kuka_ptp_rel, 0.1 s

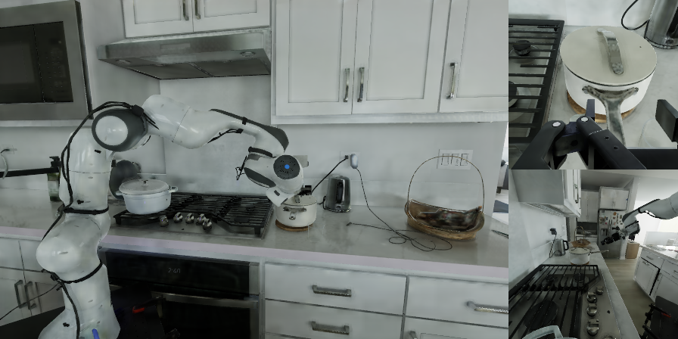R joints -21 12 -2 -106 74 122 69, 703 -108 206, 64 62 -46, 70 -71 3, 59. Camera 47 -817 473, 55 82 -17, 83 -56 -1

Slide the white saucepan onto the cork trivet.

END
